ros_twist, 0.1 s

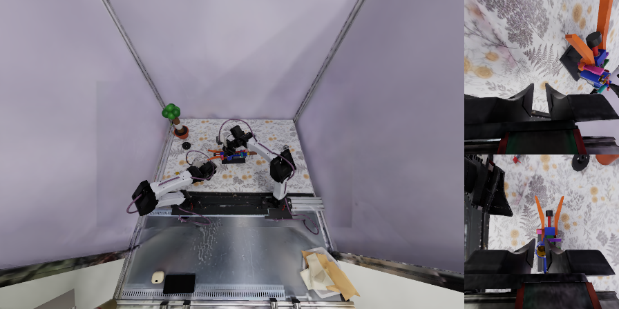R 306 49 158, -4 76 -65, 100 7 1, 24. L 193 138 72, 56 -2 -83, 67 -57 47, 26. Camera -175 -4 972, 50 0 -87, 1 -100 0

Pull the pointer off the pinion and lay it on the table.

right_twist: {linear: {x: 0.000, y: 0.000, z: 0.000}, angular: {x: 0.00, y: 0.00, z: 0.00}}
right_gripper: {position: 0.023}
left_twist: {linear: {x: -0.002, y: 0.137, z: 0.020}, angular: {x: 0.10, y: 0.24, z: 0.06}}
left_gripper: {position: 0.032}
